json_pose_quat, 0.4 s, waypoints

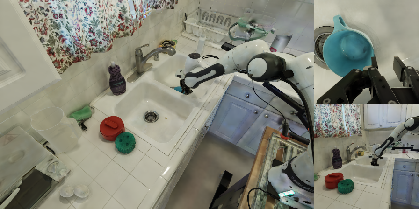R 655 -351 -109, 8 -5 -100, -85 51 -9, 32. Camera 344 476 766, 36 -54 -76, -83 -56 0
{"arm": {"position": [0.655, -0.351, -0.109], "rotation": [0.021, -0.493, 0.869, -0.042], "gripper": 0.032}}

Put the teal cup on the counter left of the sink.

{"arm": {"position": [0.666, -0.358, -0.106], "rotation": [0.028, -0.490, 0.870, -0.050]}}
